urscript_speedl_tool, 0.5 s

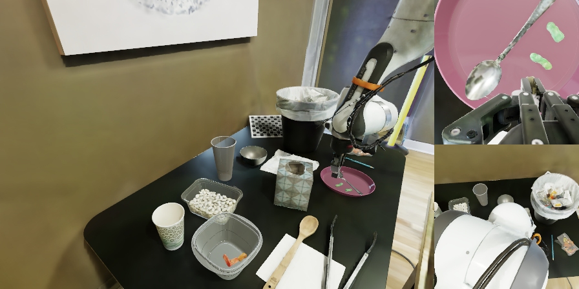R 445 522 705, 2 100 0, -62 1 -79, 9. Camera 562, -2 47 88, 100 4 0

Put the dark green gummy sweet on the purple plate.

speedl(in_tool([0.000, -0.001, 0.013, 0.00, 0.00, 0.00]), a=5)
rq_move(254)
